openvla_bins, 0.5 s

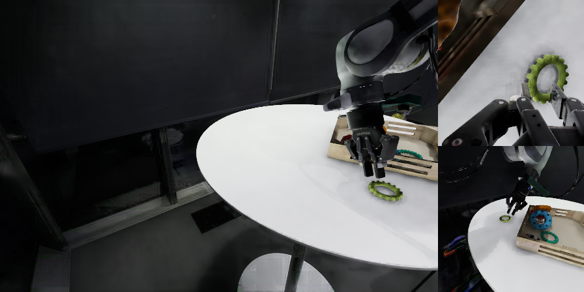R 392 66 534, 18 98 1, 15 -2 -99, 30. Camera 360, -4 -88 -47

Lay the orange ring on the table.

132 57 154 155 178 107 113
